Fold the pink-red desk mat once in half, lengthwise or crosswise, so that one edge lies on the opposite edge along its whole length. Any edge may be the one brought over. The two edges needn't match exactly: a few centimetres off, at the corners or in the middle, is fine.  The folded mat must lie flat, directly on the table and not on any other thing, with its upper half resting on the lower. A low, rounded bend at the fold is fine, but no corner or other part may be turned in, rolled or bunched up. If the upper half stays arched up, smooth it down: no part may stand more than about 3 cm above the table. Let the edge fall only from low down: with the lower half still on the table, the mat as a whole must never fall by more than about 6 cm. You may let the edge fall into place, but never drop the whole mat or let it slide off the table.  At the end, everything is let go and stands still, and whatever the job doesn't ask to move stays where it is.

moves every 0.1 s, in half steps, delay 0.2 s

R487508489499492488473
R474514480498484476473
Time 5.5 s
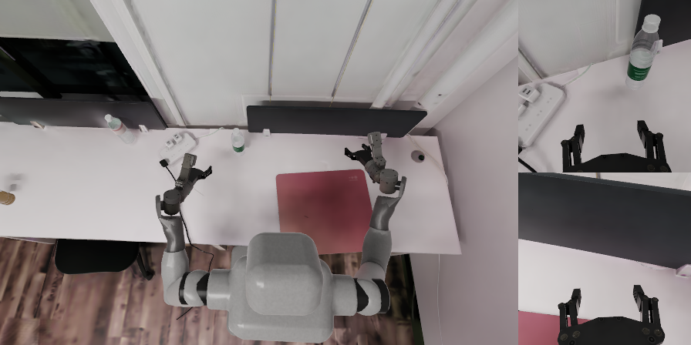C570 R603775382483558580598499522072e600762255 L437779365525557578595500469072e424767239

R458526465494474462484
R448530458494466454500
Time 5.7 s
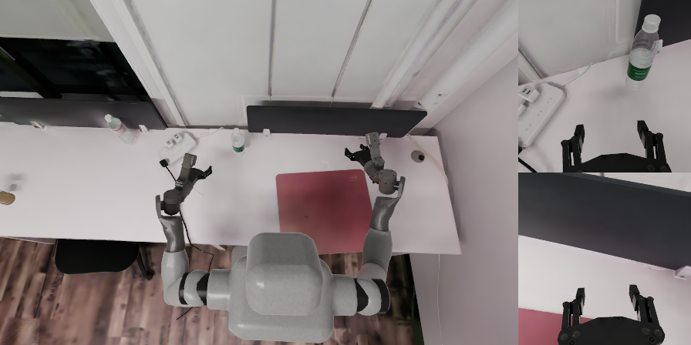C570 R601776381483559579597493525055e601762254 L437779365525557578595500469072e424767239

R438536452493460450500
R435538449490456447500
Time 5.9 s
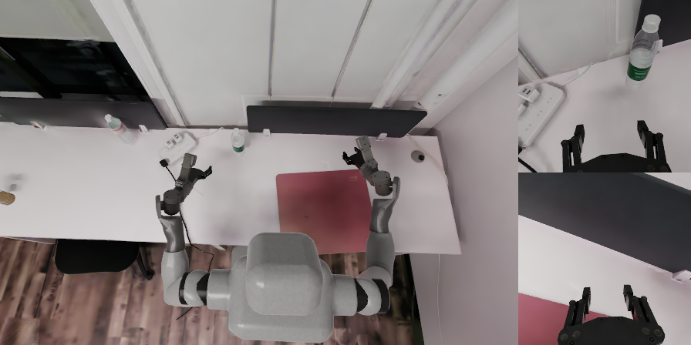C570 R598778379484561577593484532046e604761252 L437779365525557578595500469072e424767239

R433538447490454447500
R433536449491452449500
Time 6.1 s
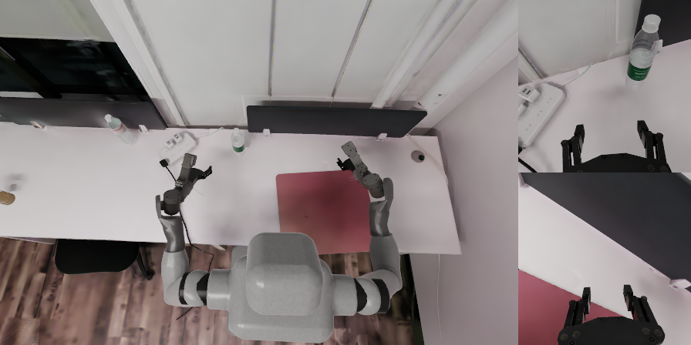C570 R591782373486567573580464549046e611757248 L437779365525557578595500469072e424767239

R433534449490450453500
R436532451490448453500
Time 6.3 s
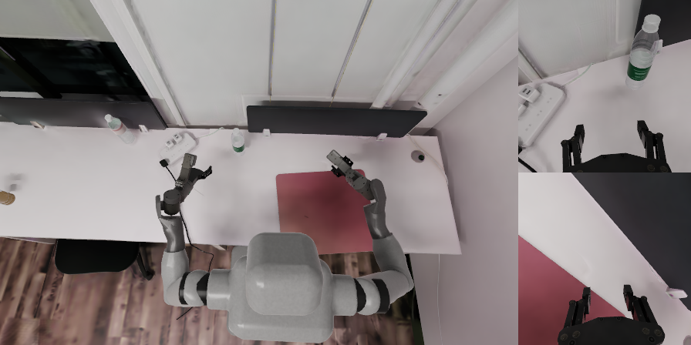C570 R584786367487573568562453562046e617752248 L437779365525557578595500469072e424767239

R436532452490448455500
R434532453491446457500
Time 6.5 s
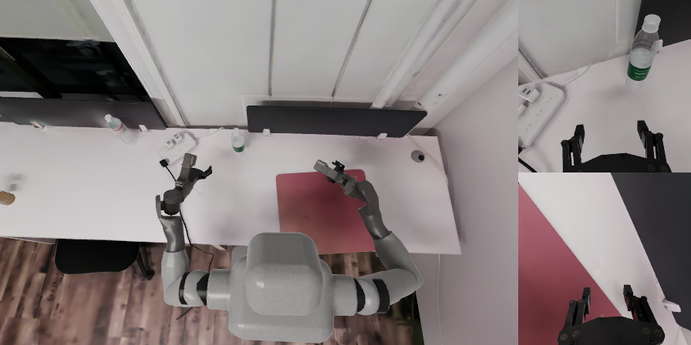C570 R579789363488576564546448571046e620749249 L437779365525557578595500469072e424767239

R434530453489444459500
R434530453490444461500
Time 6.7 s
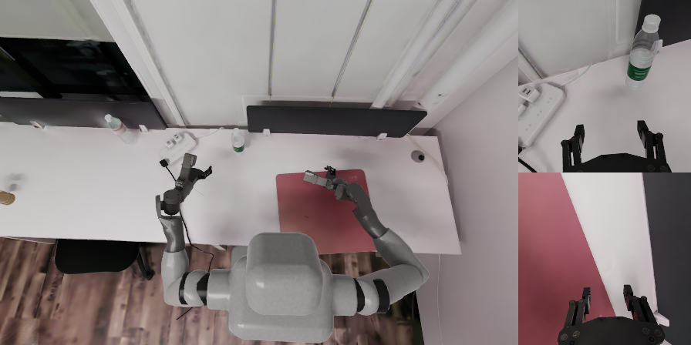C570 R571794357490581557516445582046e623744254 L437779365525557578595500469072e424767239

R435530455490442463500
R430530452487440464500
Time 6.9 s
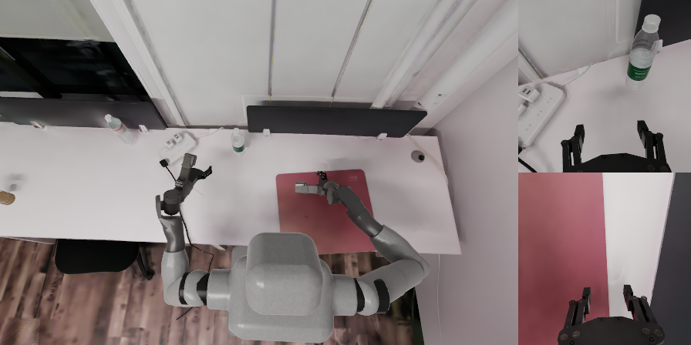C570 R564798351491585552490448585046e624741259 L437779365525557578595500469072e424767239

R432530453488440468500
R433530455488440470500e475484564
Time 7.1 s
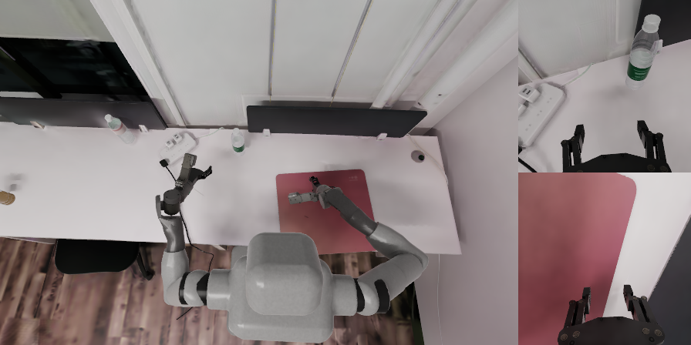C570 R558801346493589546465455582046e622741263 L437779365525557578595500469072e424767239

R434532453486440471500e472480567
R435528457487438472500
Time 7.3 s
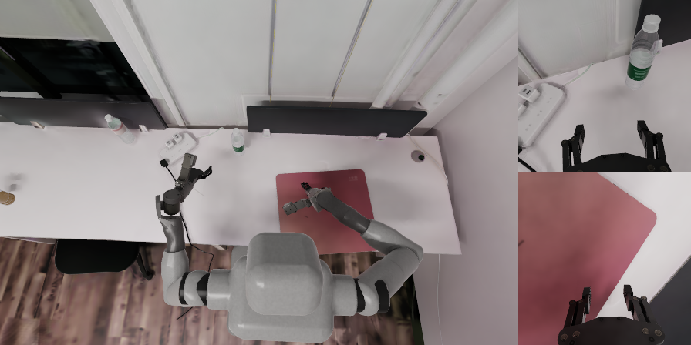C570 R552804342493591541448461576046e621741267 L437779365525557578595500469072e424767239

R435530457488438476500
R435532455486436479500
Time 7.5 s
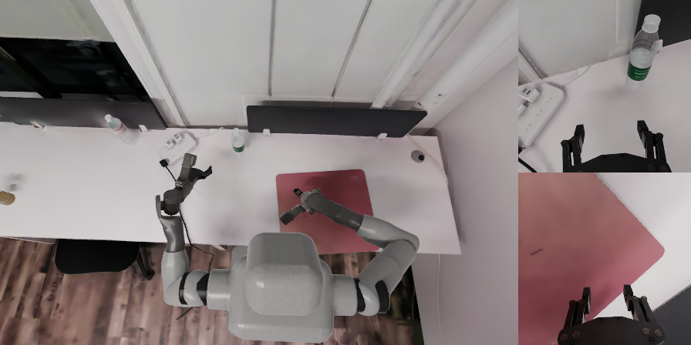C570 R544808335495594533424475560046e617739276 L437779365525557578595500469072e424767239

R438530458487440481500e451476566
R442528461487444483500e450468569
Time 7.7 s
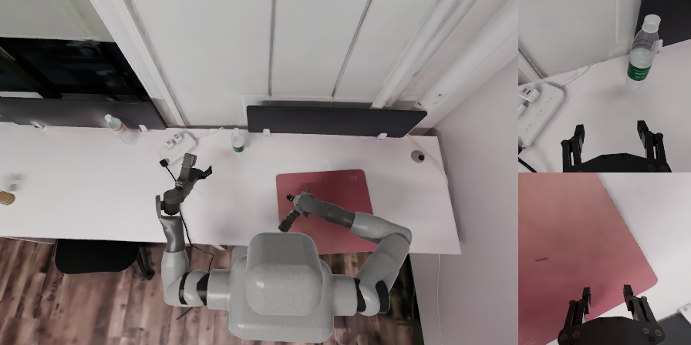C570 R537812330496596527410485541046e612739281 L437779365525557578595500469072e424767239

R457520476492452486500
R461518477492462492500
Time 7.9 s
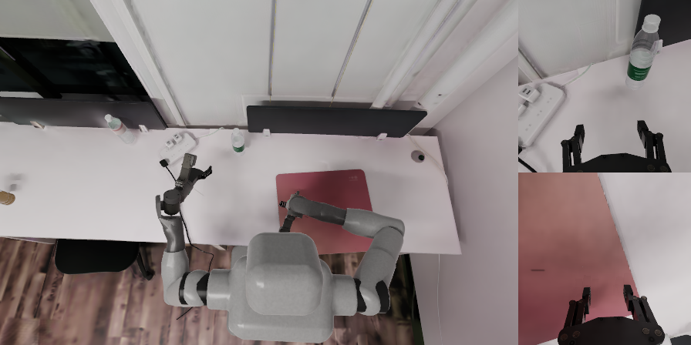C570 R531815325497598521403493521046e607737287 L437779365525557578595500469072e424767239

R473514482492474494500e470474537
R483508490497484497500e478464537
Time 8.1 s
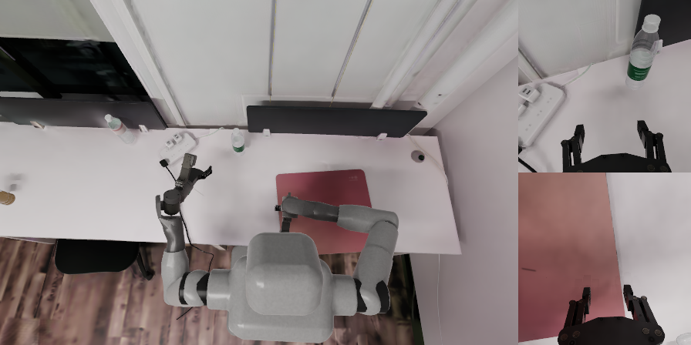C570 R527817323498598518400497508046e603736291 L437779365525557578595500469072e424767239

R497500505501492498500
hold
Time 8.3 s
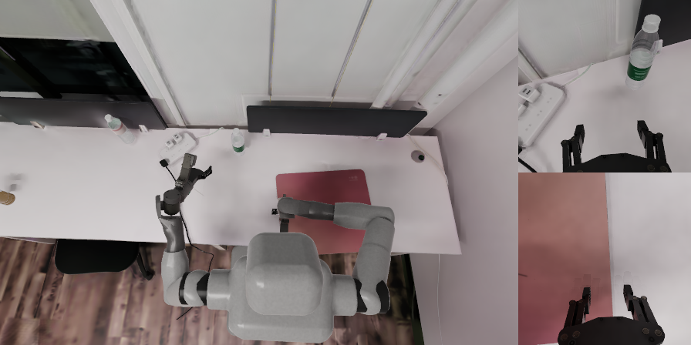C570 R523819320498599514400499497046e600734294 L437779365525557578595500469072e424767239

hold
hold
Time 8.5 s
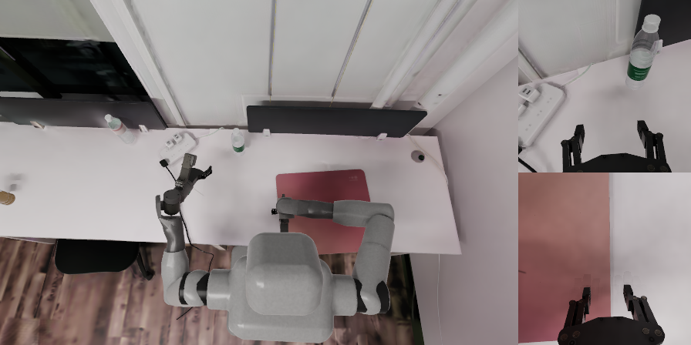C570 R524819320499599514400500495046e599731296 L437779365525557578595500469072e424767239

hold
R500506500
R502510499
R503508497500498500500e495478514
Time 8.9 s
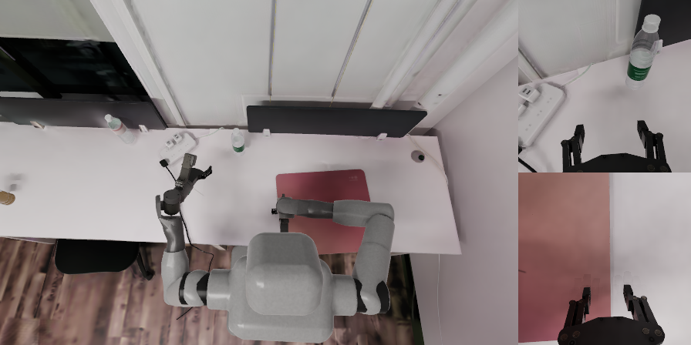C570 R523819320499599514400500495046e599731296 L437779365525557578595500469072e424767239

R501512498e492472518
R503510505
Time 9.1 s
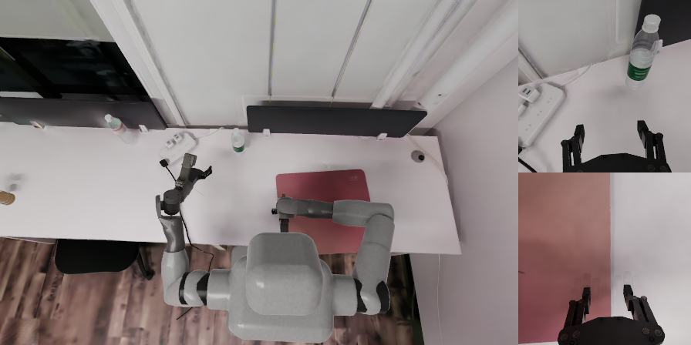C570 R523820320498599514400499495046e599731297 L437779365525557578595500469072e424767239

R502514501
R500514500
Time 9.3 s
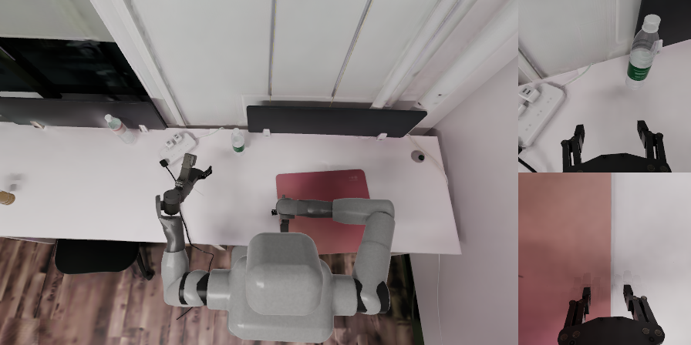C570 R524821320498599514400499494046e598728298 L437779365525557578595500469072e424767239

R499516498e487484514
R499512498e488478516
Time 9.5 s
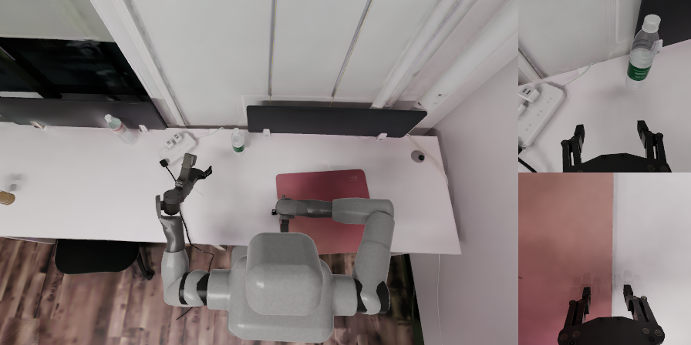C570 R524822320499599514400499494046e598728299 L437779365525557578595500469072e424767239

R500500500500500500500
hold
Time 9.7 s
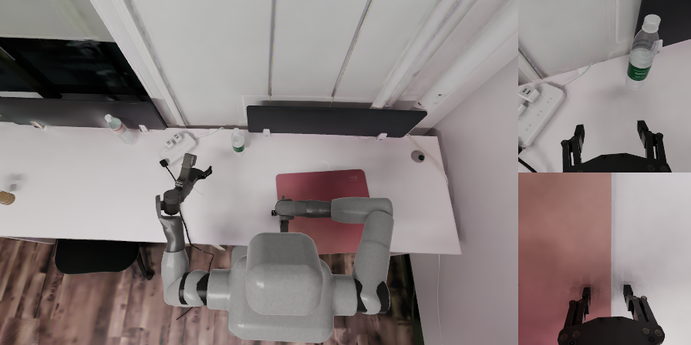C570 R523824319498599514400499494046e597727300 L437779365525557578595500469072e424767239

hold
hold
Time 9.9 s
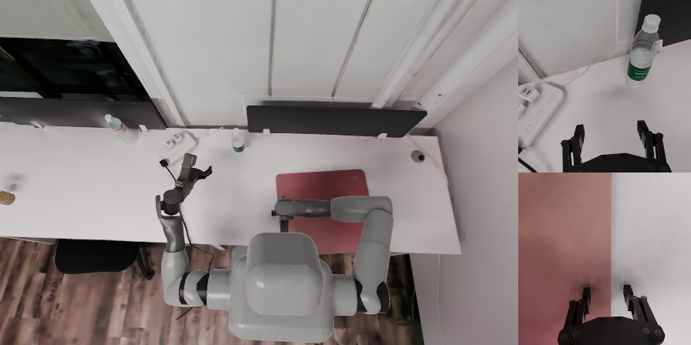C570 R523824319498599514400499494046e596726300 L437779365525557578595500469072e424767239

R500500500500500500460
R500500500500500500460
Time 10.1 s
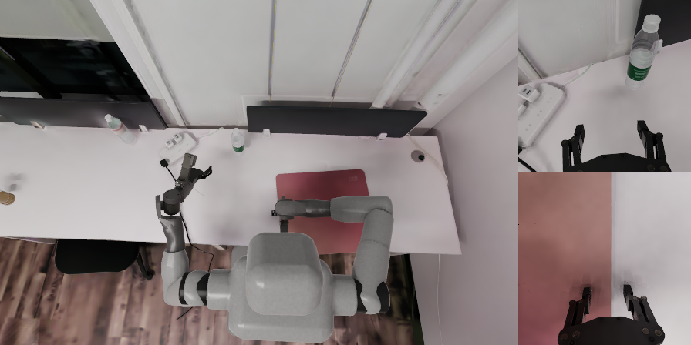C570 R523824319498599514400499494046e596726300 L437779365525557578595500469072e424767239

R500500500500500500468
R500500500500500500488
